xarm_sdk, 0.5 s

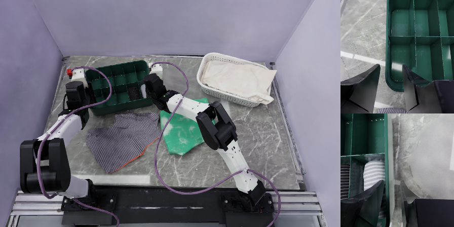R 512 83 64, 85 20 -49, 20 -98 -6, 28. L 411 359 132, 84 20 -50, 24 -97 2, 36. Camera -147 22 964, 50 -2 -87, 0 -100 3
right.set_servo_cartesian([512.2, 82.8, 64.1, -173.3, -60.4, 5.4])
right.set_gripper_position(272)
left.set_servo_cartesian([410.6, 358.7, 131.9, 177.7, -60.2, 16.2])
left.set_gripper_position(355)

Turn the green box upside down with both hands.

right.set_servo_cartesian([509.9, 81.5, 74.0, -175.3, -60.7, 7.6])
right.set_gripper_position(275)
left.set_servo_cartesian([392.2, 356.3, 106.1, 176.0, -53.9, 18.6])
left.set_gripper_position(361)
